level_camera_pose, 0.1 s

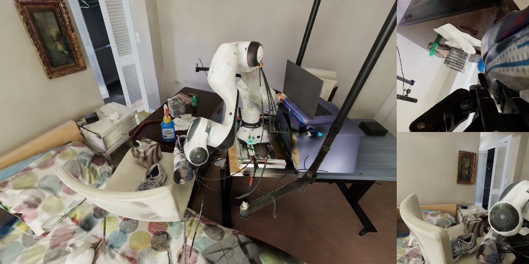R -50 664 780, -15 50 85, -85 38 -37, 9. Camera 902, 0 62 79, 100 0 0
R488666445485550585415538463009

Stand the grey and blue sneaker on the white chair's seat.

R481681438484551584415536462000
